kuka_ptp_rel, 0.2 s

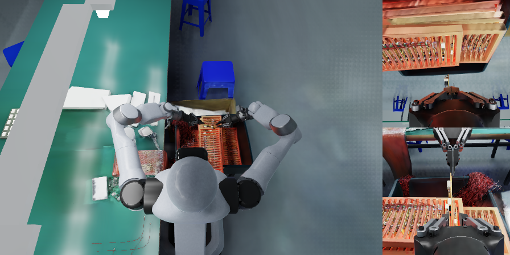R joints -150 -51 68 60 75 25 -58, 529 -184 -16, 0 74 -67, 100 1 0, 20. L joints 149 71 -70 -68 92 20 -37, 528 -93 15, 0 -84 -55, 100 0 0, 1. Camera -143 10 1265, 46 -1 -89, -1 -100 1

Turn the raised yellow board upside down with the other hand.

R: PTP_REL {A1 0.14, A2 0.21, A3 0.03, A4 -0.20, A5 0.05, A6 0.06, A7 -0.56}
R: GRIP(20.3)
L: PTP_REL {A1 0.36, A2 -0.50, A3 -1.05, A4 0.00, A5 0.92, A6 -0.64, A7 -0.03}
L: GRIP(0.0)
